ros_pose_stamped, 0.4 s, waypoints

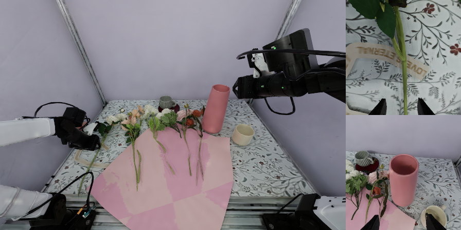R 320 -230 359, 85 10 -52, 12 -99 1, 55. L 285 409 58, 32 -3 -95, -10 -99 0, 36. Camera -91 8 579, 77 2 -64, 2 -100 -1
right_pose: {position: {x: 0.3199, y: -0.2304, z: 0.3586}, orientation: {x: -0.869, y: -0.054, z: -0.491, w: 0.024}}
right_gripper: {position: 0.0553}
left_pose: {position: {x: 0.2849, y: 0.4088, z: 0.0578}, orientation: {x: 0.985, y: -0.051, z: 0.164, w: 0.008}}
left_gripper: {position: 0.0361}

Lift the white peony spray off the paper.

right_pose: {position: {x: 0.3199, y: -0.2305, z: 0.3587}, orientation: {x: -0.869, y: -0.054, z: -0.491, w: 0.024}}
left_pose: {position: {x: 0.2884, y: 0.4078, z: 0.0331}, orientation: {x: 0.986, y: -0.038, z: 0.164, w: 0.006}}
left_gripper: {position: 0.0353}
